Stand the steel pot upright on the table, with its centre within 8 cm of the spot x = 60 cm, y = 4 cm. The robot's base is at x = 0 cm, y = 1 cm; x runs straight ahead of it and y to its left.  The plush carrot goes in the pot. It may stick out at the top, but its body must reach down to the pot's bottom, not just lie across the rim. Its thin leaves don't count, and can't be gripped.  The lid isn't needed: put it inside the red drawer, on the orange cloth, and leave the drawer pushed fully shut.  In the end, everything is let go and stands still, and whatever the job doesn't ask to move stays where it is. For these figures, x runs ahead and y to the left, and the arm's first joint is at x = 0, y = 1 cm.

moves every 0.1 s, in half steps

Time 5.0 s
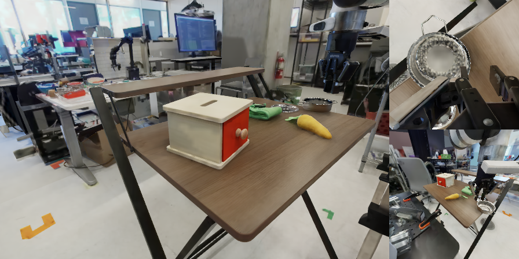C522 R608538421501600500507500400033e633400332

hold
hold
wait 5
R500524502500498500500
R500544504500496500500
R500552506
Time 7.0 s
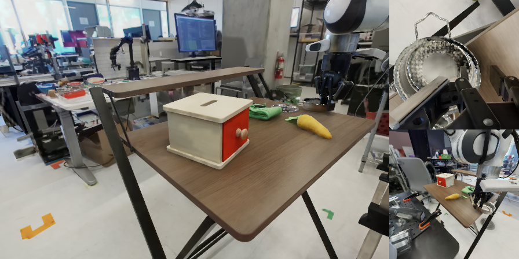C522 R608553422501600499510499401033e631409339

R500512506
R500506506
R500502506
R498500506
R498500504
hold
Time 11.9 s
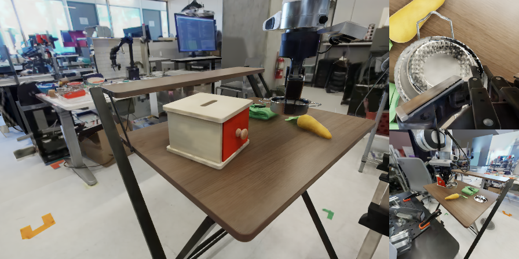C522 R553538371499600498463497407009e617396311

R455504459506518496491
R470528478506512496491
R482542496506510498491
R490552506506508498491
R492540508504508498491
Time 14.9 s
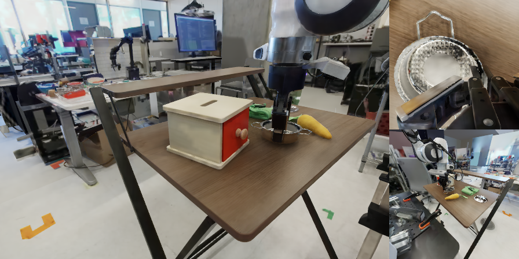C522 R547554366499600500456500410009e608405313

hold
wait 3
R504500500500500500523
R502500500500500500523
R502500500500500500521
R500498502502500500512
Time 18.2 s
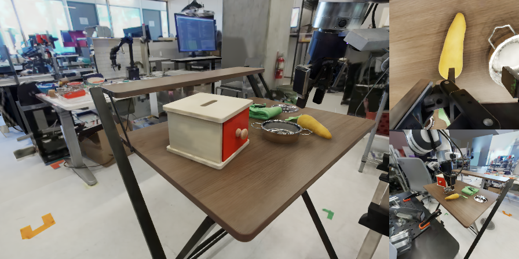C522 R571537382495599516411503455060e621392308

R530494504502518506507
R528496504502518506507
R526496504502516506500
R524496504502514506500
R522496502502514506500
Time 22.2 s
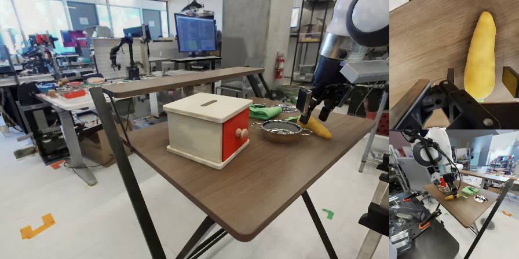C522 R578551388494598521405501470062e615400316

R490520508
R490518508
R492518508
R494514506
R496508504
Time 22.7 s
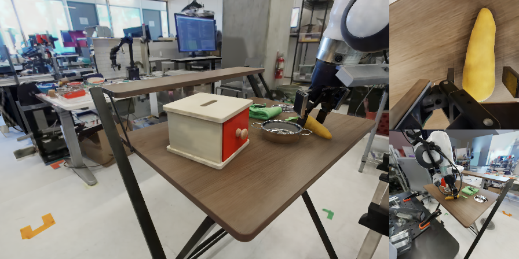C522 R577554389494598520404500470062e614402318

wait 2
R500496498
R502496498
R502496498
R502496496
R502496496
R502496496
R502496496
R502496496
R502496496
R502496496
R502496496
R502496496
R502496496
R502498498
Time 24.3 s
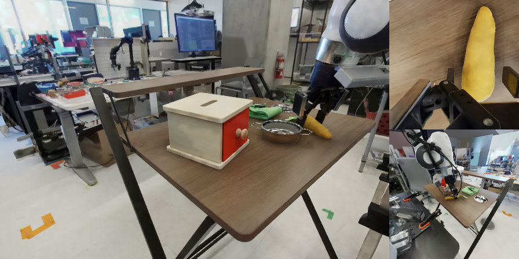C522 R577554389494598520404500470062e614402318

hold
hold
hold
hold
R500500500500500500460
R500500500500500500460
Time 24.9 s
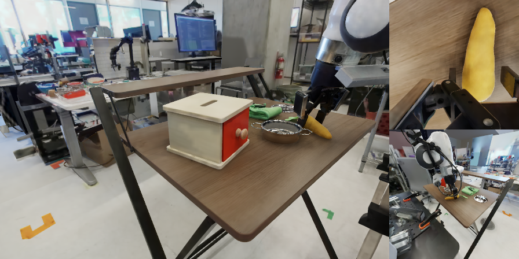C522 R577554389494598520404500470053e614402318

R500500500500500500460
R500500500500500500460
R500500500500500500461
R500500500500500500470
R500500500500500500470
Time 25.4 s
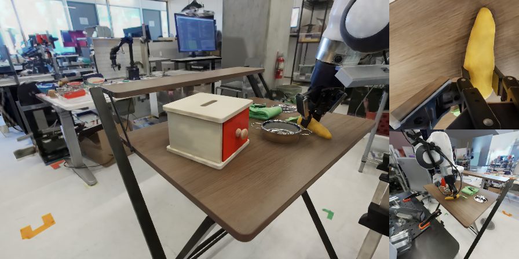C522 R577553389494598520404500470030e615401318

R500500500500500500470
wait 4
R500476500498500498490
R500452500
R498414496482500494490
R496386488466500489490
R470396476458500487490
R446414471458500487490
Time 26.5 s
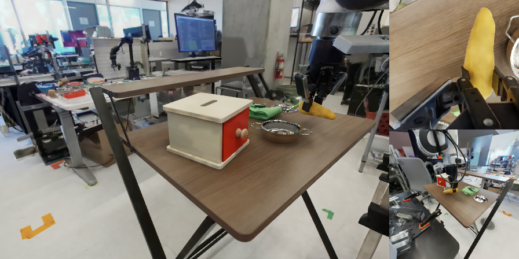C522 R574540386496600506405498470030e620395313

R437448469464500487490
R431480467468500485490
R429502469470502482490
R432512475474504482490
R436518483478506484490
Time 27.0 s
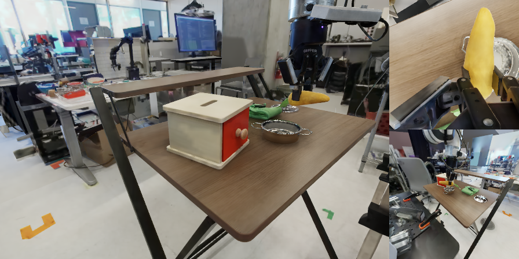C522 R562532378502599486406497467030e619395312

R450522495482506486490
R462528501486506488490
R470532504488508490490
R476534504490508490490
R480534504492508490490
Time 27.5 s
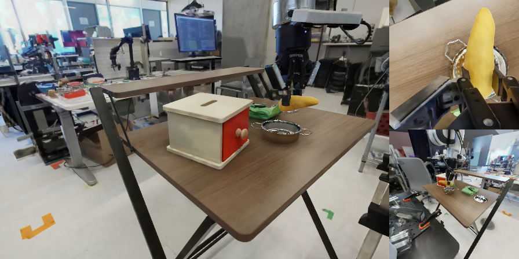C522 R556535375505598479406498467030e614400314

R482530504492508492490
R482528504492508492490
R482526504492508492490
R484526506492508492490
R486522506494508492490
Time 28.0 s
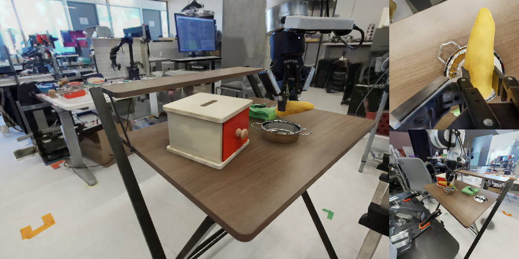C522 R554538374506597476406498467030e612402316

R490520508494508492490
R494516508496506494490
R496514510496506494490
R496512510496508494490
R496512510496508494490
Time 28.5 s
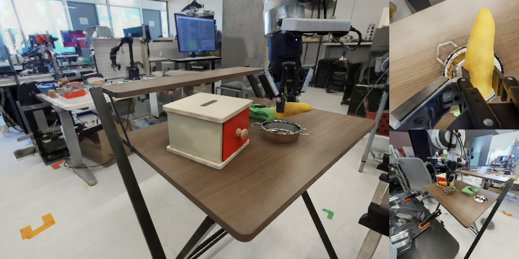C522 R553538374507596475405498468030e611404317

R496512510498506494490
R498510508
R500506504
hold
hold
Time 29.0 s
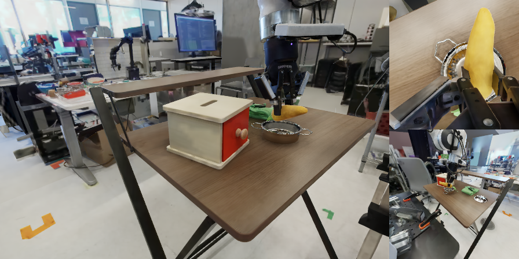C522 R552540375508596473404500471030e610406318

R504496500
R504496500
R504496498
R504496498
R502496498
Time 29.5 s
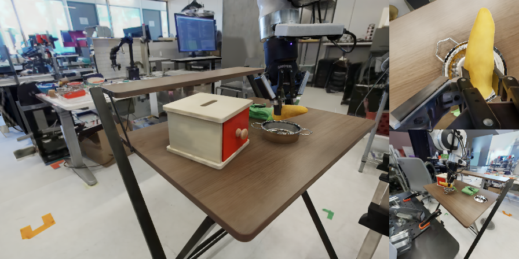C522 R553540376509596474404500470030e610406318

R502496496
R502496496
R502496496
R502496496
R502496496
R502498496
R504498496
R504500496
R504500498
hold
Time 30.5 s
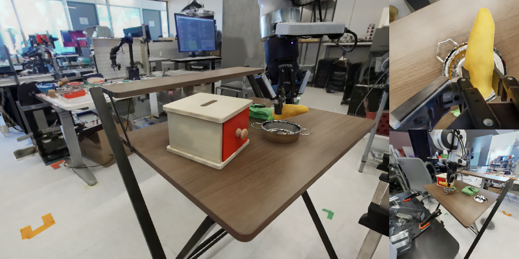C522 R553540375509596474405500470030e610406318

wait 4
R498518500
R498532498
R496538498
R494544502
R490546508
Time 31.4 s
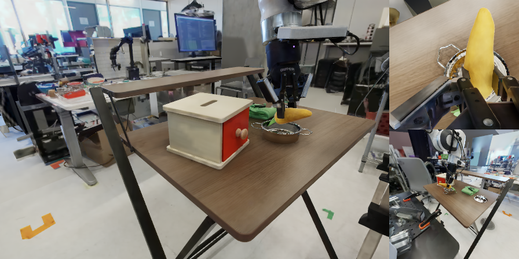C522 R554542373510596473405501470030e609406318

R490546512
R488538512
R488536514
R486536514
R486538514
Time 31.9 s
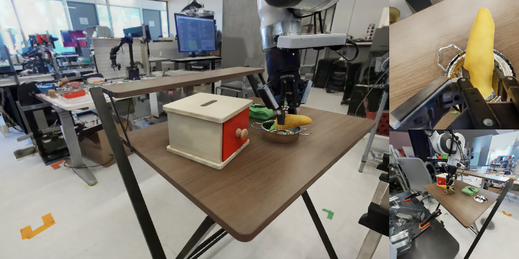C522 R555546373511596473405502470030e608408319

R486538514
R484532514
R484528514500502506490
R484522514500502506490
R482520516500502506490
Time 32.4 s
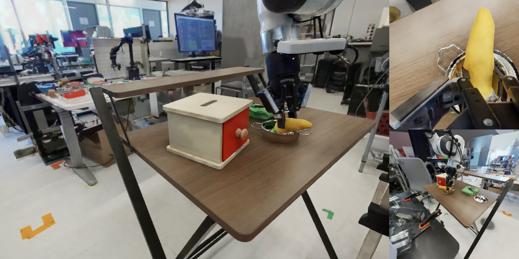C522 R555548373511596473405503470030e607409319

R482520516500502506490
R482520516500502506490
R484518514
R488514510
R492508506
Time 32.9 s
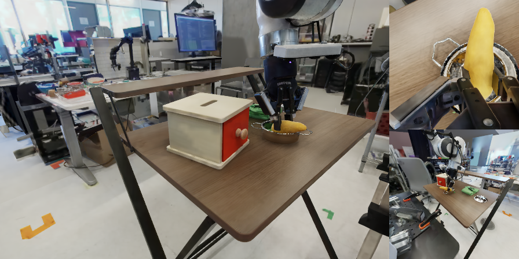C522 R553550375509596473404501472030e607411321

R496502502
hold
hold
hold
R502498498
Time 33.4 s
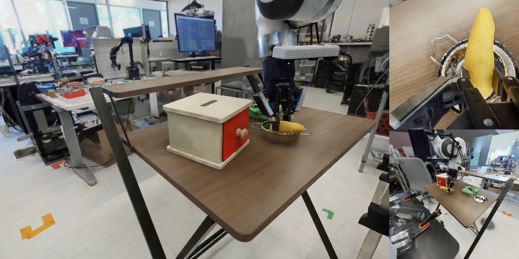C522 R552551375508596473404500471030e606412321

R502498498
R502498498
R502498498
R502498498
R502498498
R502498498
R502498498
R502498498
R502498498
R502498498
R502498498
R502498498500500500518
R502498498500500500518
R502498498500500500518
R502498498500500500510
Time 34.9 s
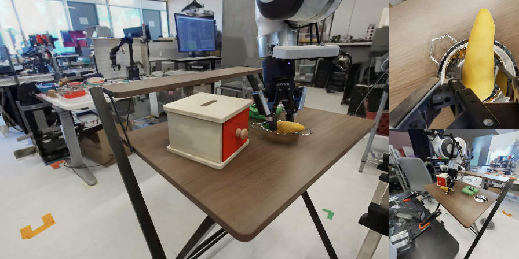C522 R552551375508596473404500470047e606412321

R502498498
R502498498
R502498498
hold
hold
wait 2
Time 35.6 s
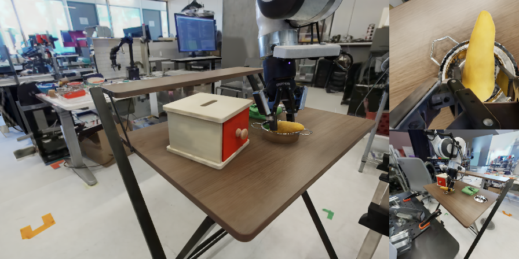C522 R553550375508596473404500471048e607411321

hold
R500476500
R500454500
R500430492508490506500
R504416484516482510500
R506414472524474514500
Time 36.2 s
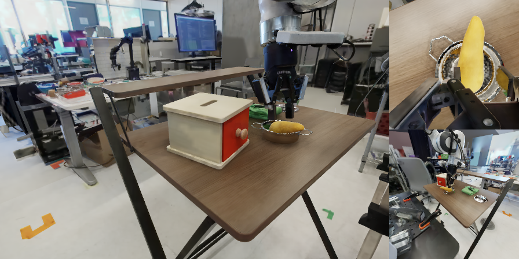C522 R551542375504597477406496467048e610405318

R505418466530468516500
R497438456532466517500
R487454450534464517500
R471476446534464517500
R457490445534462517500
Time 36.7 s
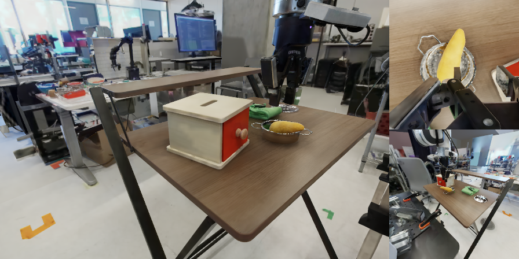C522 R546532367494600496415493447048e618394307

R447500445534462519500
R441502447534462519500
R461502467524474514500
R464500471522476512505
R464496477520476512505
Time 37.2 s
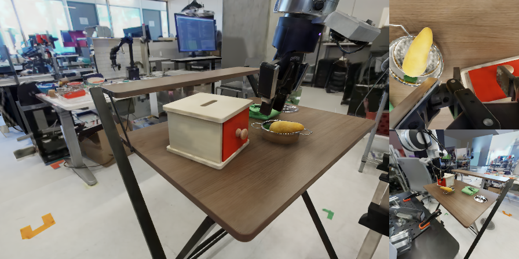C522 R537533357483598511427495432051e617392302

R460496479520476512500
R470498482516482508500
R472500484514484508500
R474500488512486506500
R476502492512488506500
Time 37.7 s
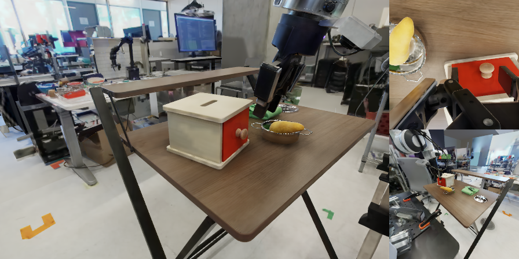C522 R532532352475595517434496425053e616392299

R476502494512488506500
R476504496512488504500
R478506498512490504500
R478508500512490504500
R478510502510490504500
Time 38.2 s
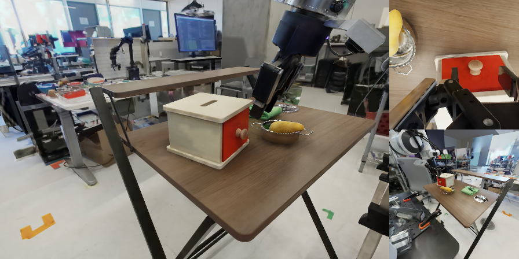C522 R529531350471594520439498421053e615392298

R482512506508494502500
R486510510506496500500
R488510510506496500500
R488508510506496500500
R490508512506496498500
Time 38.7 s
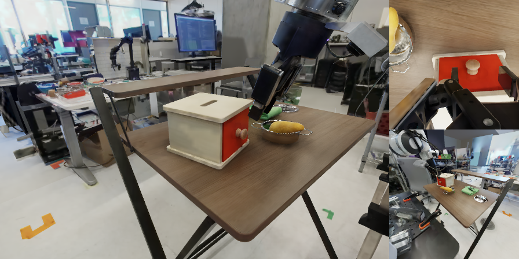C522 R529531349470593521440498420053e615393297

R490510512506496498500
R490508510
R488506508
R488504506
R490502504
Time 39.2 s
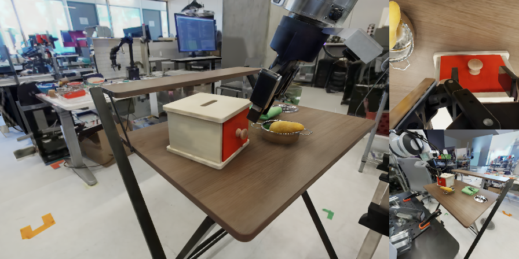C522 R528533350470593522442501419053e613394297

R494500502
hold
hold
hold
hold
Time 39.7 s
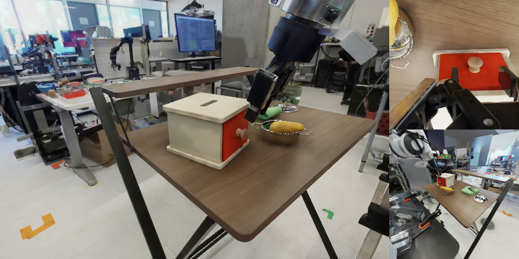C522 R527533351470593523441501419053e612394297

hold
hold
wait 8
R496520502498500500492
R490536504498500500492
R488542504498500500495
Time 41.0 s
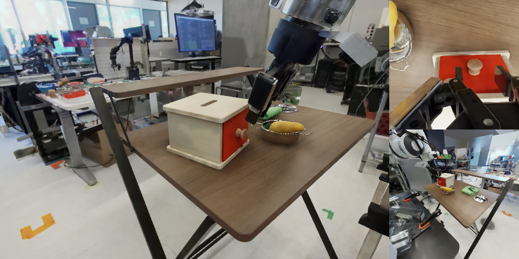C522 R528534350471593522441501419045e612395297

R482548510
R476546514
R472542516
R474536516
R474532514
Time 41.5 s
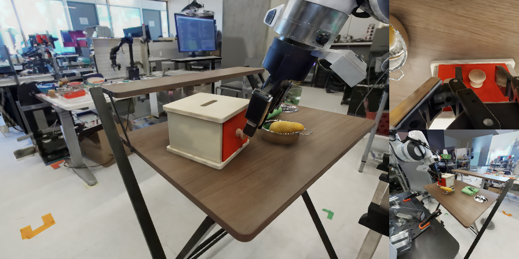C522 R527541351472593522441501419045e607399299

R476528514
R476526512
R478526512
R478524512
R480520512
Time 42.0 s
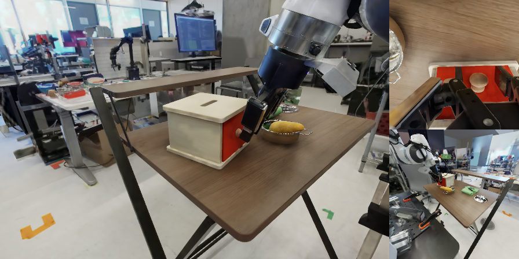C522 R525544352472593522441501419045e605401300

R482516510
R484512508
R486510508
R486508506
R488508506
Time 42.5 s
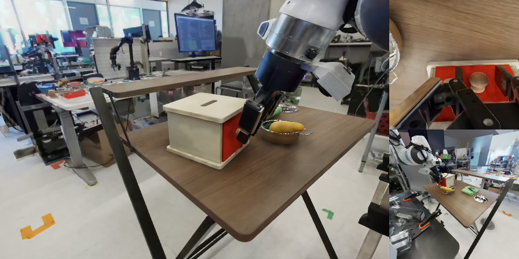C522 R524545352471593522441500419045e604403301

R492506506
R496504504
hold
hold
hold
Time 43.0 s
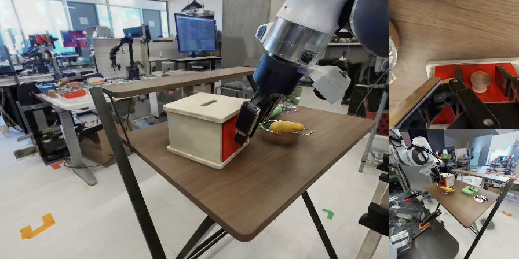C522 R523546353470593522440499420045e603404303

hold
hold
hold
hold
hold
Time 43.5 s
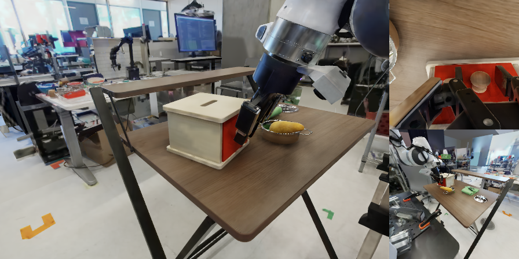C522 R523546353470593522441500420045e603404303

hold
hold
hold
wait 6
R502498498500500500460
R502498498500500500460
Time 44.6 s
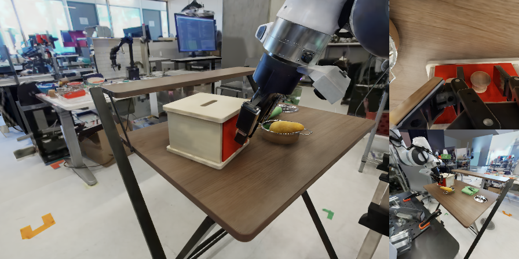C522 R523546353470593522441500419036e604404303

R502498498500500500460
R502498498500500500469
R502498498500500500477
R502498498500500500477
R502498498500500500477
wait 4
